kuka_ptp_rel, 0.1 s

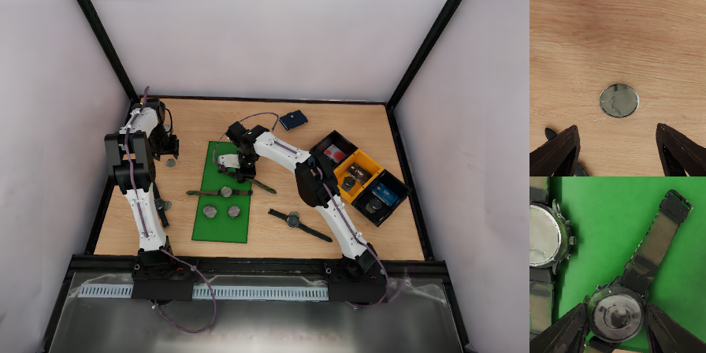R joints 45 142 122 -61 -12 -52, 342 84 28, -3 25 -97, 99 14 0, 43. L joints 8 123 96 -64 0 0, 403 360 49, -1 0 -100, 13 -99 0, 58. Camera -203 19 972, 50 -2 -87, 1 -100 3

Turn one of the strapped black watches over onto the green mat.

R: PTP_REL {A1 -0.03, A2 -0.11, A3 -0.04, A4 -0.05, A5 0.00, A6 -0.03}
R: GRIP(33.3)
L: PTP_REL {A1 0.02, A2 0.06, A3 0.09, A4 -0.07, A5 0.00, A6 0.02}
L: GRIP(57.5)
